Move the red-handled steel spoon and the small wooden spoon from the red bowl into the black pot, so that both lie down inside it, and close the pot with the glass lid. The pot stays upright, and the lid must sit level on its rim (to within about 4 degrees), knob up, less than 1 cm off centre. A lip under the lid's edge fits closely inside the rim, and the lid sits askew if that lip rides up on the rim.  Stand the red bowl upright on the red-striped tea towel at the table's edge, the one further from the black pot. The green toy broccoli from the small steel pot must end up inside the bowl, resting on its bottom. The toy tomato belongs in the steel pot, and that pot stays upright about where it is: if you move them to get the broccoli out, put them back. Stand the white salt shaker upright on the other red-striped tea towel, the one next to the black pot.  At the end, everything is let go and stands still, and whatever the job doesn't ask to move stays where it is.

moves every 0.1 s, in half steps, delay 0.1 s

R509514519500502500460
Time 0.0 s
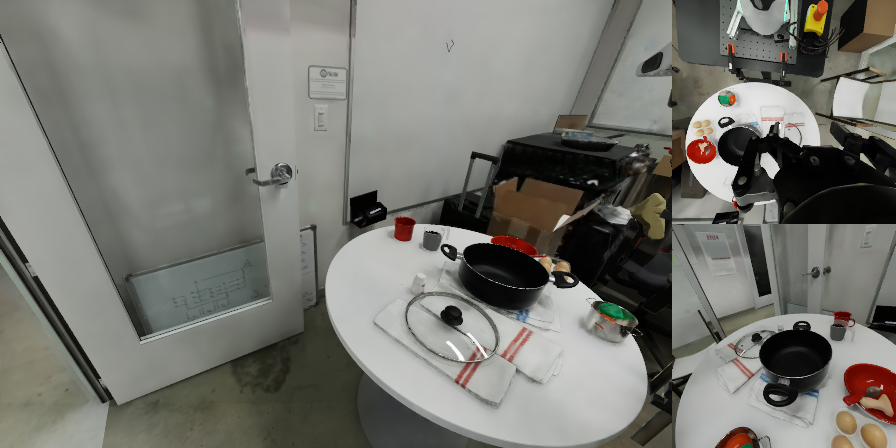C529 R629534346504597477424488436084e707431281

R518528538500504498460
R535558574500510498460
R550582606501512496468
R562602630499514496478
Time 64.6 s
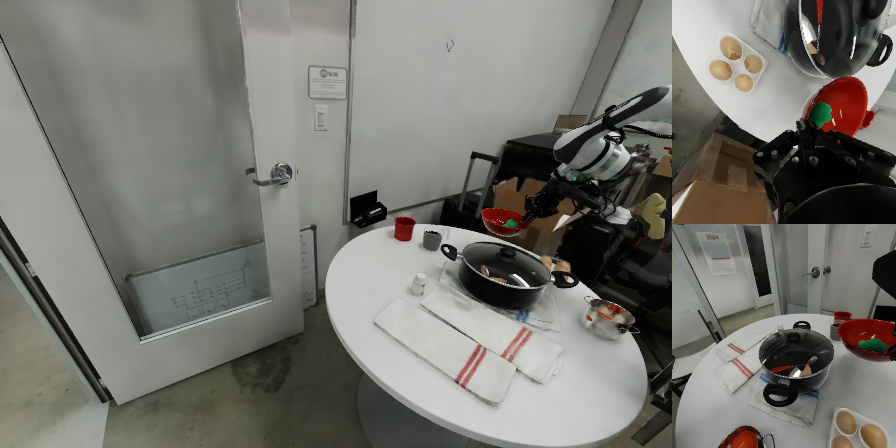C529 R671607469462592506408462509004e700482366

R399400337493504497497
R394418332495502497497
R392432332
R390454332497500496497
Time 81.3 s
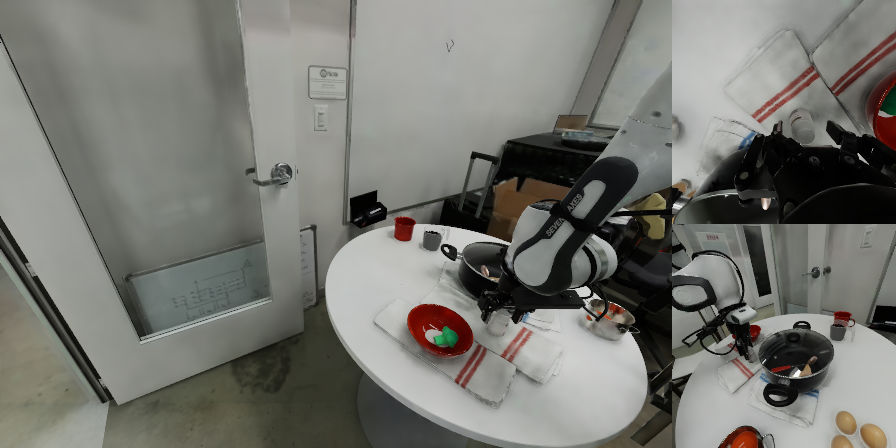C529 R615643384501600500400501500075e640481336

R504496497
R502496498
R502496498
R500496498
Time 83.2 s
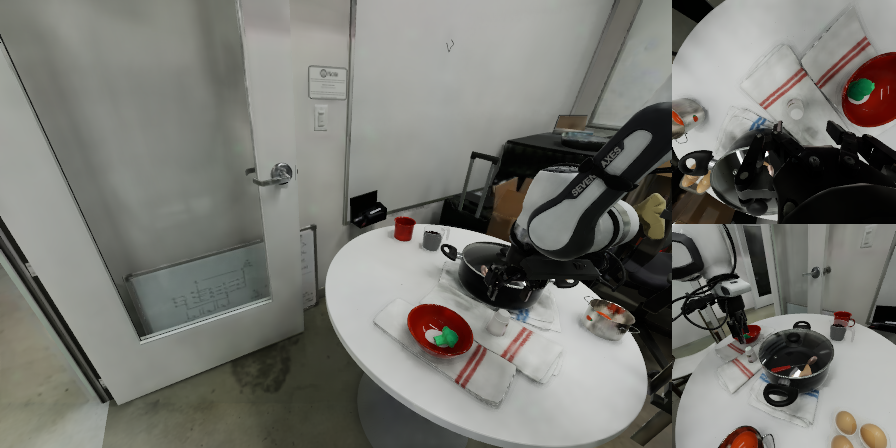C529 R614619384500600500400500501075e645463327

R509426495
R508448497
R506462499
R504480501
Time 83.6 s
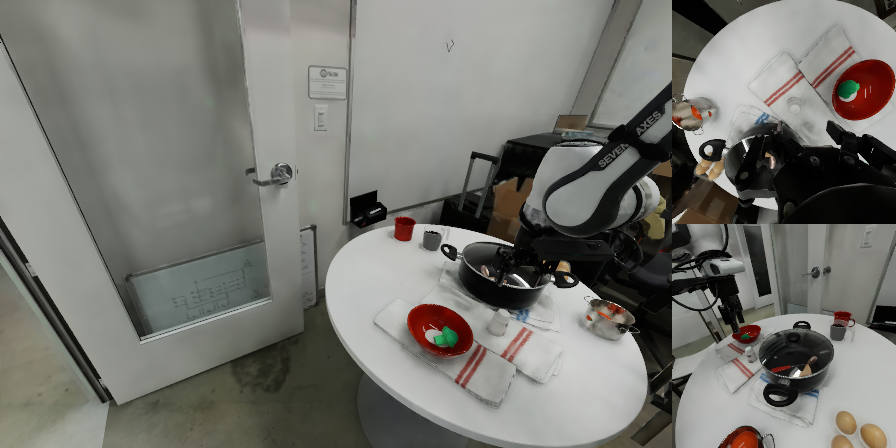C529 R615610383500600500400500501075e649456322

R505490503
R503496506
R503498506
R501496508
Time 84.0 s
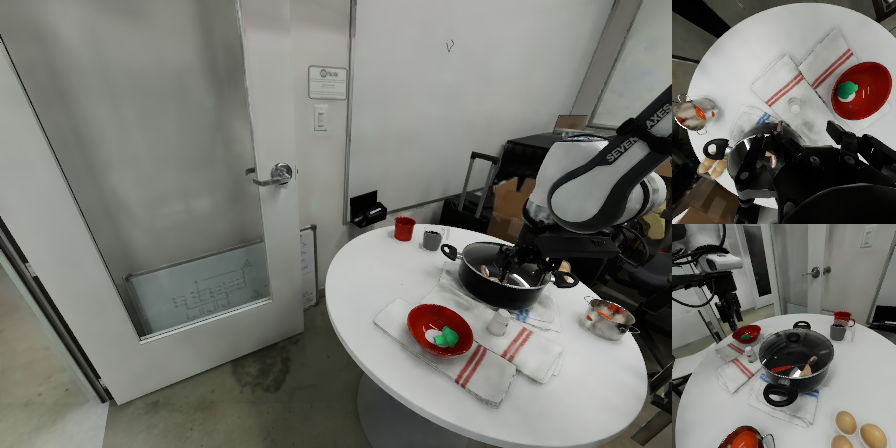C529 R615609382500600499400500501075e650454321

R499496508
R499496508
R497498507
R497498505
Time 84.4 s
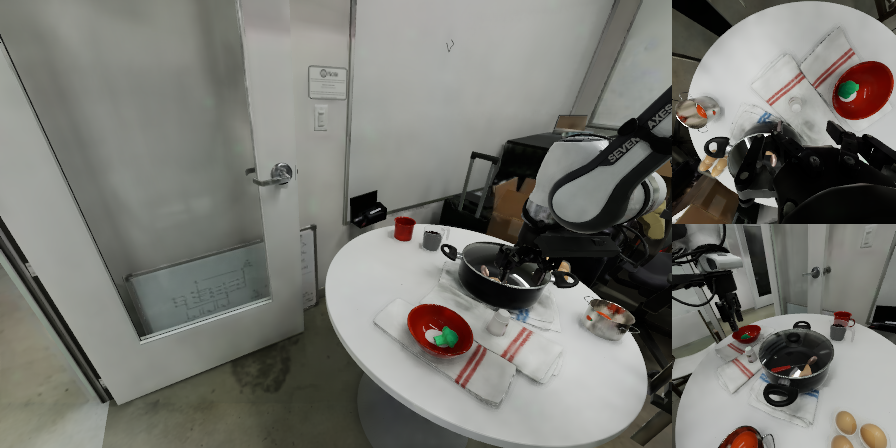C529 R616609383501600500400501500075e650454321

R496500503
hold
hold
hold
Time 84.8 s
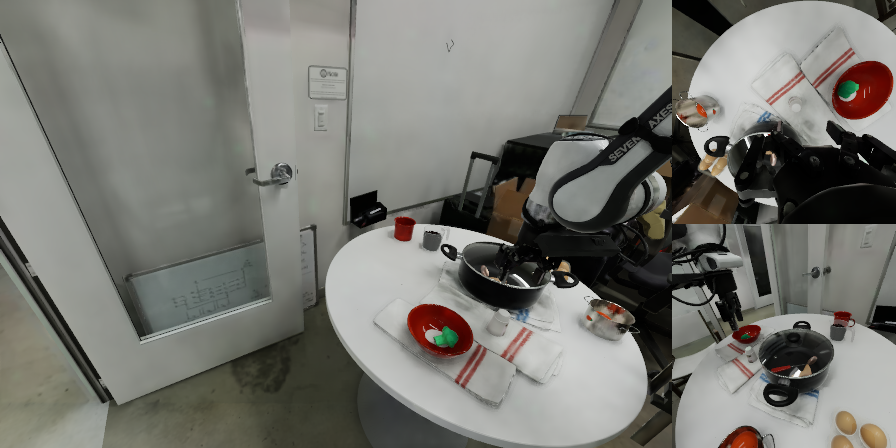C529 R616608383501600500400501500075e650454321

hold
hold
hold
hold
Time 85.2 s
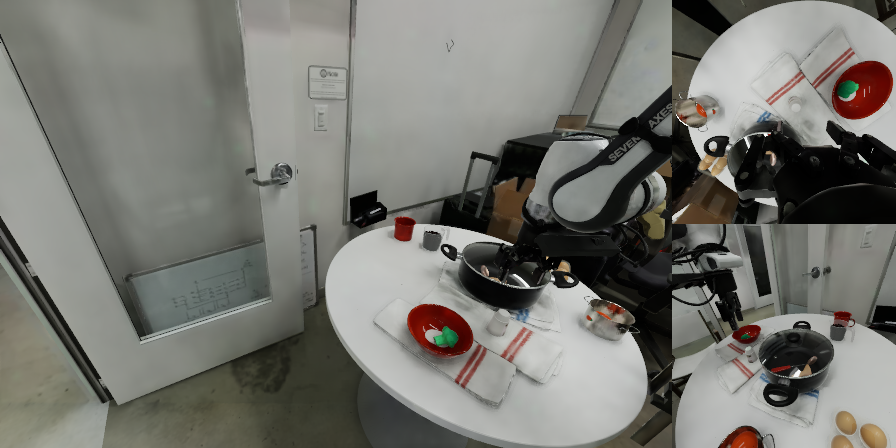C529 R615608383501600500400501500075e650454321

hold
hold
hold
hold
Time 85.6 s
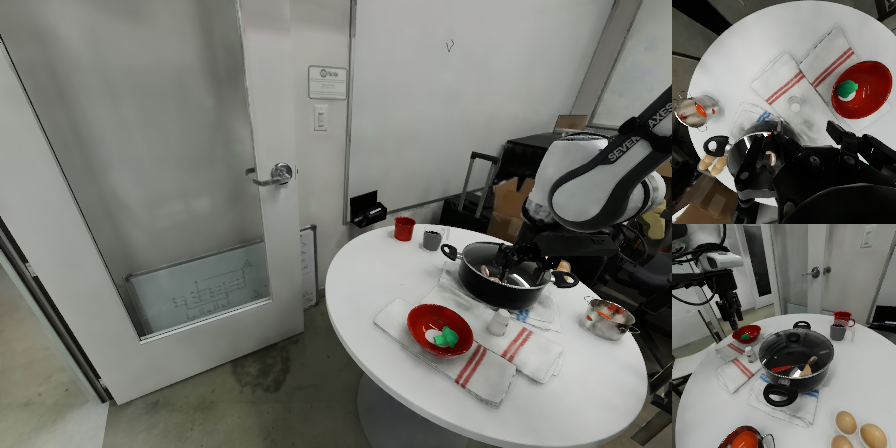C529 R615608383501600500400501500075e650454321

hold
hold
hold
hold
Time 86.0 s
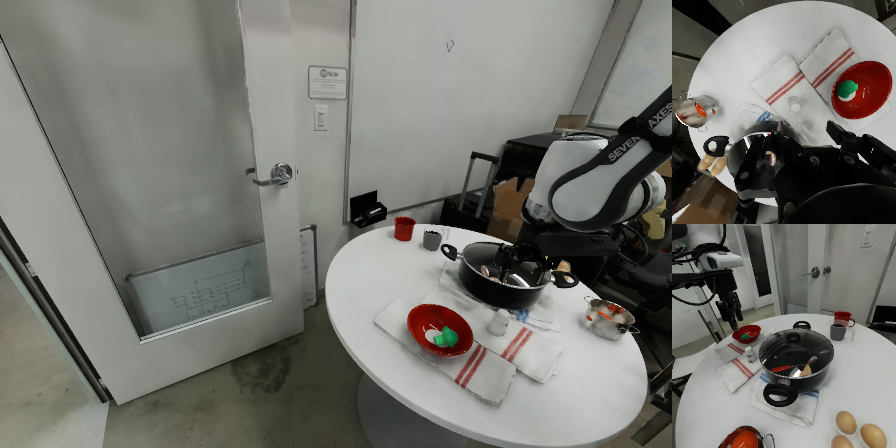C529 R615608383501600500400501500075e650454321

done
